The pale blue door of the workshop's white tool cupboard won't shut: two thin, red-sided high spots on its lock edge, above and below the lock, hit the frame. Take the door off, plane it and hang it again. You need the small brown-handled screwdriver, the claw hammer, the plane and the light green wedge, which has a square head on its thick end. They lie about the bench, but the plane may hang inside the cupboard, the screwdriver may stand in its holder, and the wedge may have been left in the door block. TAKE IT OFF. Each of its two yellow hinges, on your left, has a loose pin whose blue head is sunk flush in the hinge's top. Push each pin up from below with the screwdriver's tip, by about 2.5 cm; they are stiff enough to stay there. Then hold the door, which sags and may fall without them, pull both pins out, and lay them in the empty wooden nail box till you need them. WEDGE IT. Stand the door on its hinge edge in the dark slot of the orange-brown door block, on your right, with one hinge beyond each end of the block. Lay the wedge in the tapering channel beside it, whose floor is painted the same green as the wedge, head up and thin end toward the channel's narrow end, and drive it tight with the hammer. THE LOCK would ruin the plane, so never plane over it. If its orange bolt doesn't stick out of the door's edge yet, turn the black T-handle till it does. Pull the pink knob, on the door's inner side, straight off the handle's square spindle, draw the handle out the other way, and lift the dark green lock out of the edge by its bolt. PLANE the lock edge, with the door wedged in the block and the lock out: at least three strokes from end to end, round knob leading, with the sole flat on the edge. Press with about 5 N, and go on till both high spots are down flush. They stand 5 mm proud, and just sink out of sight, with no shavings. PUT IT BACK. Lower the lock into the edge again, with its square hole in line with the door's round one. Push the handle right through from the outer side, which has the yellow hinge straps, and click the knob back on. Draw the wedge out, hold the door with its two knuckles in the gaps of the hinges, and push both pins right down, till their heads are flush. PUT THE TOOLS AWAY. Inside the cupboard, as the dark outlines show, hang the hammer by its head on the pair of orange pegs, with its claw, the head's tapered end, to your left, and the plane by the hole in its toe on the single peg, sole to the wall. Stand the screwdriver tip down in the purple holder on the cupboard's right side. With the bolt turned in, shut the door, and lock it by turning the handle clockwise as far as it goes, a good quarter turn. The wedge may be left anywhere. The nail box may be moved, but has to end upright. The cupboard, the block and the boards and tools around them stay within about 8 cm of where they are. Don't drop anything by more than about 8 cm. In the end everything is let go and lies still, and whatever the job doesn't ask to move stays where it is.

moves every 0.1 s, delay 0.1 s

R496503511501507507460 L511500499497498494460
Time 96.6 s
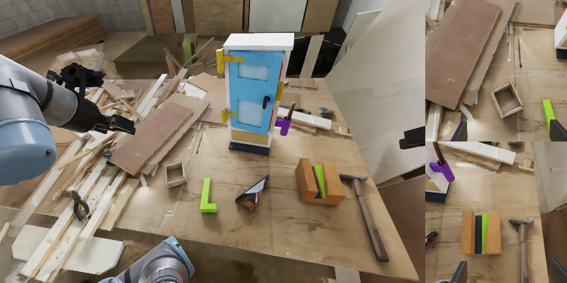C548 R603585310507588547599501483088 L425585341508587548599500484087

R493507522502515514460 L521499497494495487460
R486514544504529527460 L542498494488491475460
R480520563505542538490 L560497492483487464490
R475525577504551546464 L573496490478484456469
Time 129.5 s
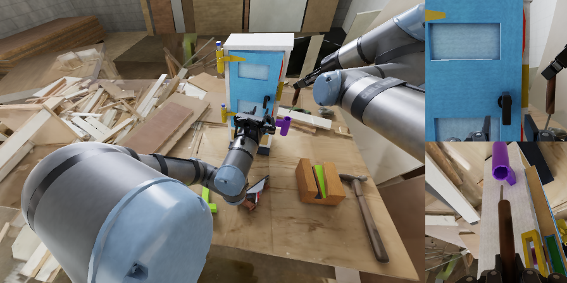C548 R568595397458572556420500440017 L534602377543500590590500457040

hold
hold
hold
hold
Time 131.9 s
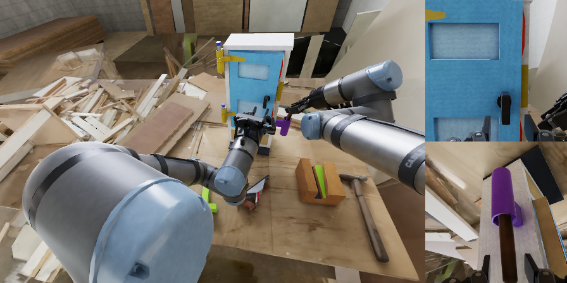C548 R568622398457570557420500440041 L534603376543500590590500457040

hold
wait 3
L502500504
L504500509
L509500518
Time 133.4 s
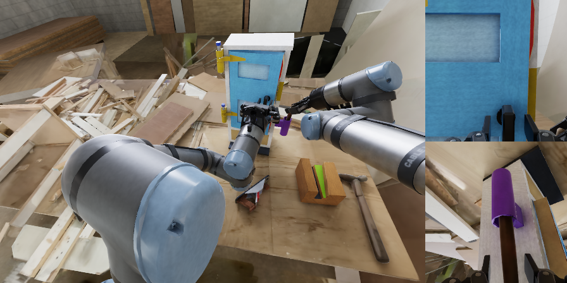C548 R568622398457570557420500440041 L540602389543500590590499457040

L501500504500499500460
L500500502500499500460
hold
L500500500500500500471
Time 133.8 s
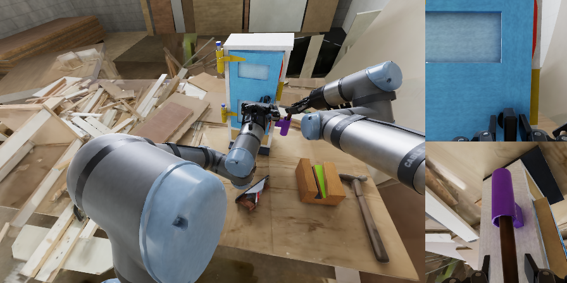C548 R568622398457570557420500440041 L541602390542500591591499458021

L500500500500500500486
L500500500500500500487
L500500500500501500487
R505491493 L497500493500505501490
R511483486 L493500487501510501490
R518471476504493494500 L488500478507516511490
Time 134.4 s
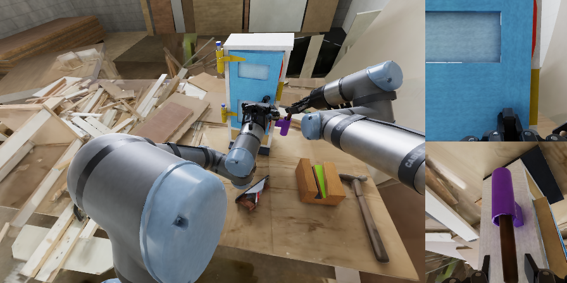C548 R568621398457570557420500440041 L541602390543500590590499457013

R524463467508486488500 L483500472513520520490
R520469472518469475500 L482500471521520530490
R515478479526455464500 L481500472527520538490
R509488487533444455500 L481500474532518541490
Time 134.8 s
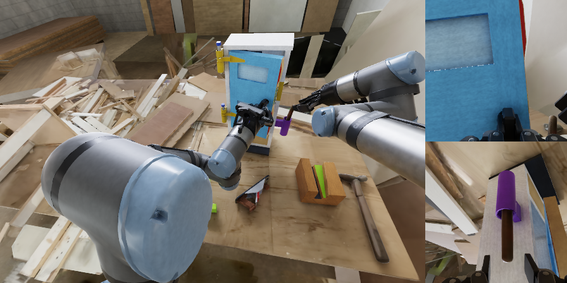C548 R573614392457570557428512431041 L538602384556500583582516445013

R505495493537437449500 L481500477536517543490
R503499497540434446500 L480500478539517542490
R501501498542431444500 L480500479540516542490
R501501499543429442500 L479499480542516540490
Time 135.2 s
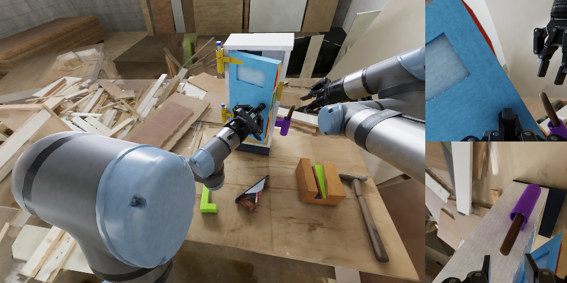C548 R574611390457570557476552418041 L534603379568500573560557444013

R501501499545426440500 L478499481544516539490
R500501499546424438500 L477499482546516537490
R500501499548421436500 L476499483547516536490
R486501487553428435510 L476499484548516534490
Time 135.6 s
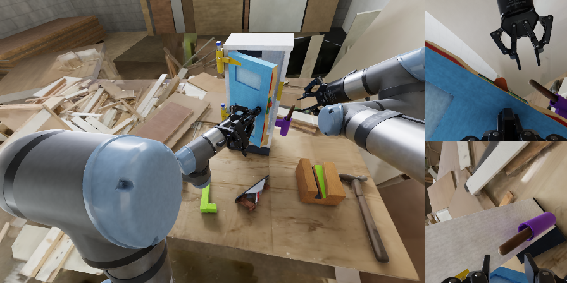C548 R574611389457570557538571441041 L529603374578500563529589465013

R472500475559435436510 L475499485549516532490
R454500459564448444510 L478499487544514527490
R439499445567462453510 L480499489539512523490
R428498434566474464500 L486498493527508516490
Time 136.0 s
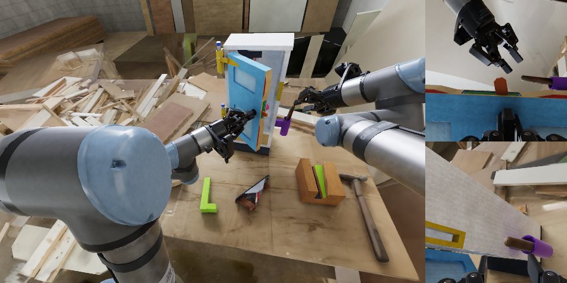C548 R570611386458564564582557497049 L524603370586500551500600500013

R424496428563484475500 L490498496518505510490
R422495424561489482500 L494498498510503505490
R421494421560492487500 L496499499505501503490
R429495427554493490500 L498498500503500501527
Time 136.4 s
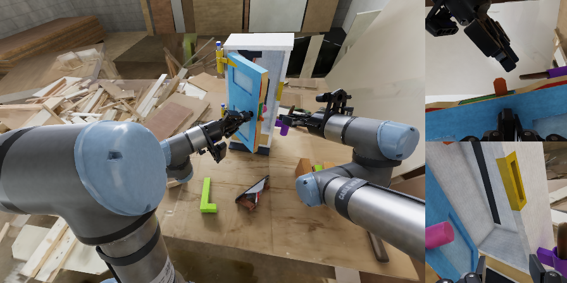C548 R553611373457537582590526535051 L521603369589500546490598518013

R437496433548494492500 L498499501502500501527
R454497447536496495500 L499498501501500500527
R470498462524497497500 L499499501500500500527
R485499477513499498500 L500499500500500500521
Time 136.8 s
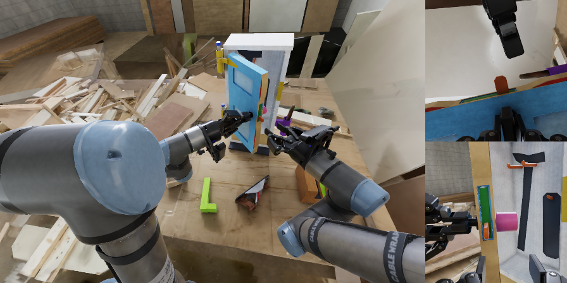C548 R538609358454507589589505545051 L521603369589500546489597520027

R493501488506500499500 L500500499500500500506
R497502495
R499502498
R499502499
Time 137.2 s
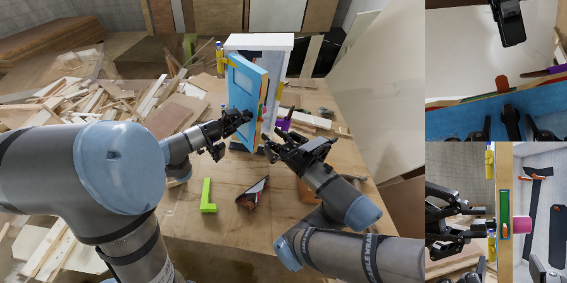C548 R535609354454500589589500546051 L521602369589500546489597520040

hold
hold
hold
hold
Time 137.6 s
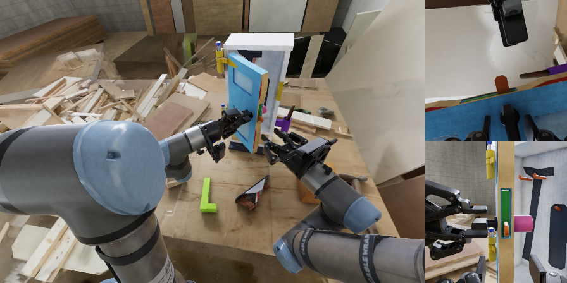C548 R535609354454500589589500546051 L521602369589500546489597520040

hold
hold
hold
R501498500
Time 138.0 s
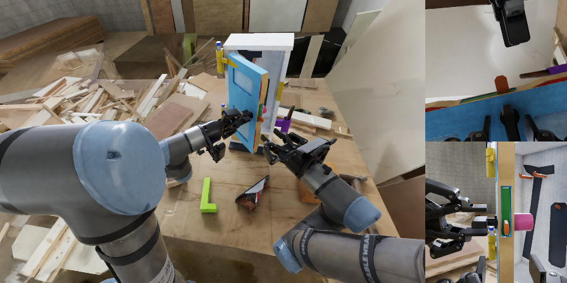C548 R535610354454500589589500546051 L520603369589500546489597520040

hold
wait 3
R496501509 L490500495
R492501518501499500500 L481500490
R485503534 L462501487504501503500
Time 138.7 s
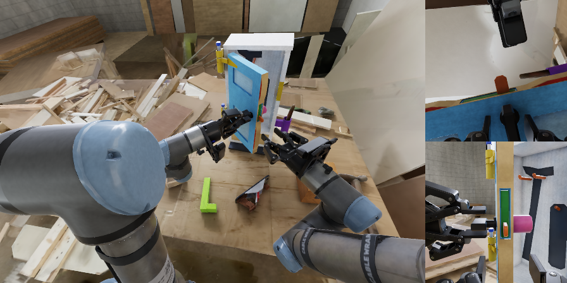C548 R535609355454500589589500546051 L520603369589500546489597520040

R478505546 L447503486508501505500
R477504548 L448508503518502513500
R477504546 L454512521528503519500
R479503542 L462516537535504524500
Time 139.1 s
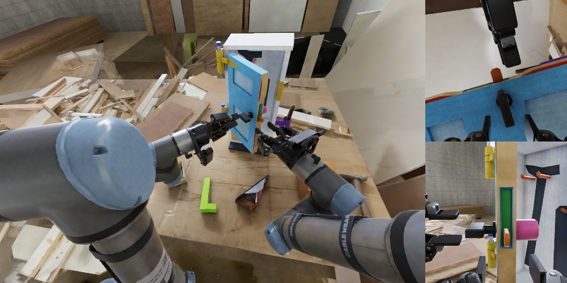C548 R531609364454499589589500546051 L510603367589501545485595526040

R480503539 L468518548541505528500
R483502533 L471519555543506529500
R485502528 L473520558544506530500
R490502520 L474520560545507531500
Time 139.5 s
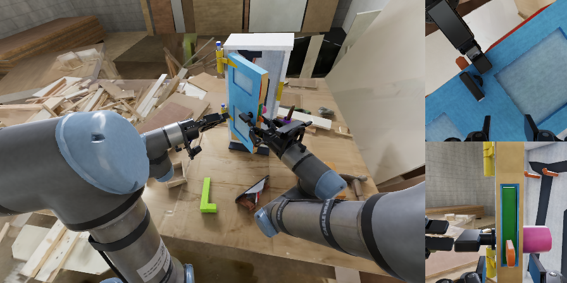C548 R526609373453499588588500547051 L502607377590507543467577555040

R493503513 L474521561546507531500
R496503507500499500460 L474521562547507532500
R498503504500499500460 L474522563547507532500
R499503502500500500460 L476520557542506529500
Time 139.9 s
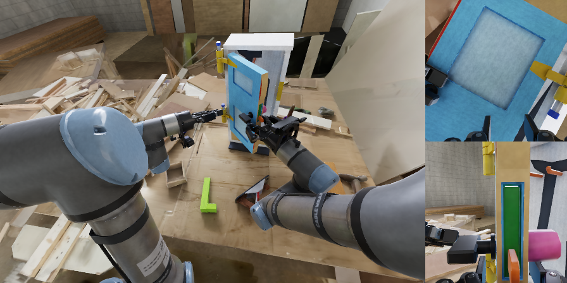C548 R524609377453499588588500547051 L496612390589514543456543579040

R500502501 L479517549537505525500
R500502501499500500462 L485512534525503518500
R500502500499500500475 L491508522516502511500
R500502500499500500475 L495505512508501506500
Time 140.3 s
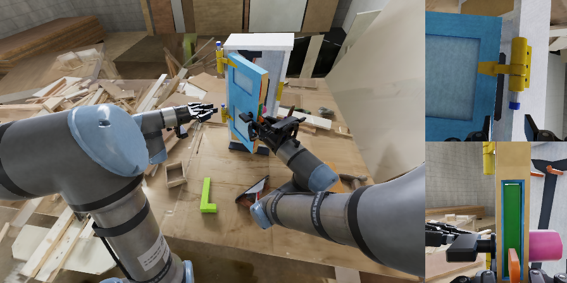C548 R524610377453498588588500547026 L491616402588520544454507588040

R500501500499500500475 L497503506504500503500
L498502503
L499501502
hold
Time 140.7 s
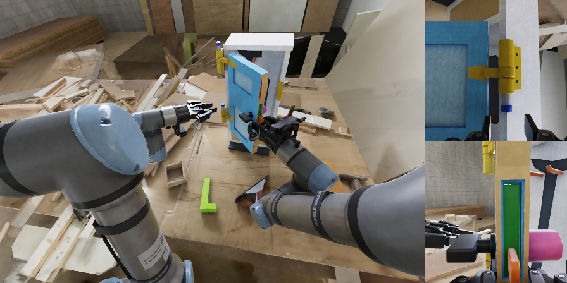C548 R524610377453499588588500547026 L490616404587521545454501589040

hold
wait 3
L503501501
L507502503
L514504507
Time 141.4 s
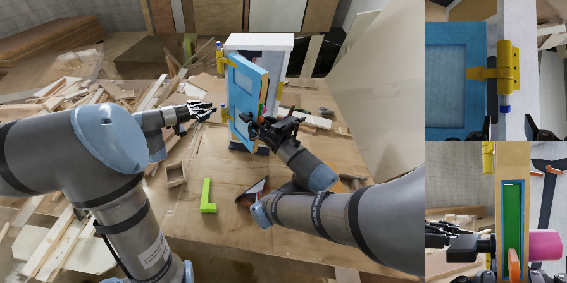C548 R524610377453499588588500547026 L490617405587521545454500589040

L521505510
L526507513
L529508514
L527507513
